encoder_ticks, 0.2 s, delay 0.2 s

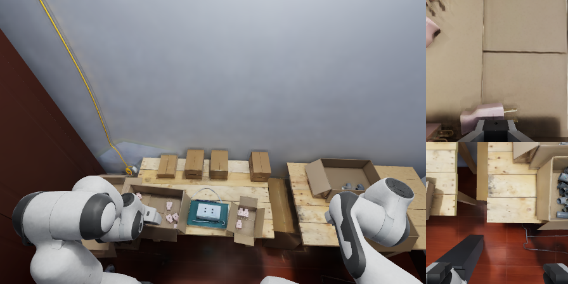R joints -15 -40 -24 -153 -16 113 16, 259 -535 331, 0 2 -100, 3 -100 -2, 78. L joints -2 9 2 -170 -7 179 54, 313 323 43, 1 0 -100, -4 -100 0, 0. Camera -41 -50 1140, 63 3 -77, 5 -100 0
1875,1589,1777,312,1871,3337,2234,78,2027,2151,2069,119,1969,4090,2664,0

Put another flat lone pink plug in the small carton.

1875,1589,1777,312,1871,3337,2234,78,2047,2196,2050,144,1967,4101,2674,0
